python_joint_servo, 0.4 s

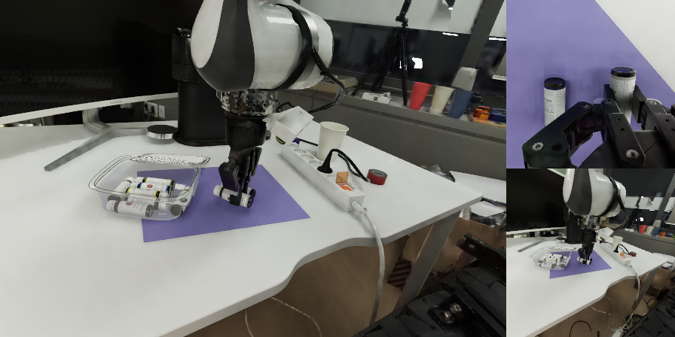R joints 5 24 -1 -143 3 166 -36, 455 28 44, -2 -1 -100, -61 79 0, 22. Camera 52 267 326, 76 -50 -43, -49 -86 13
arm.servo_j([0.092, 0.419, -0.014, -2.488, 0.045, 2.900, -0.624])
arm.gripper.move(0.022)

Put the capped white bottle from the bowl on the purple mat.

arm.servo_j([0.050, 0.503, 0.018, -2.437, 0.061, 2.947, -0.661])
arm.gripper.move(0.000)
